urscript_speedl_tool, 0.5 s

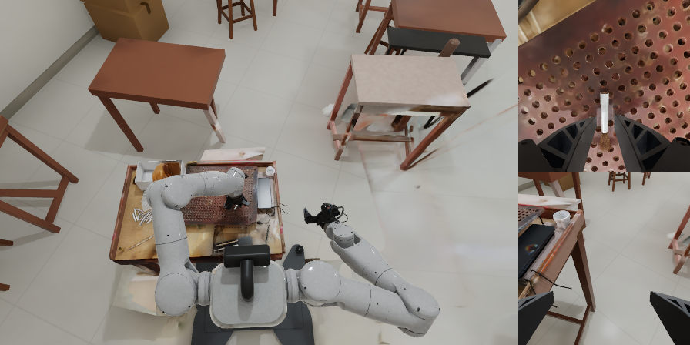R 271 1189 448, -25 59 77, 96 2 29, 89. L -100 1251 493, 0 100 1, -88 0 48, 27. Camera 1334, 1 88 47, 100 -1 0

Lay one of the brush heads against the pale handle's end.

speedl(in_tool([0.000, 0.000, 0.000, 0.00, 0.00, 0.00]), a=5) # right
rq_move(2) # right
speedl(in_tool([0.001, 0.000, 0.015, 0.00, 0.00, 0.00]), a=5) # left
rq_move(174) # left
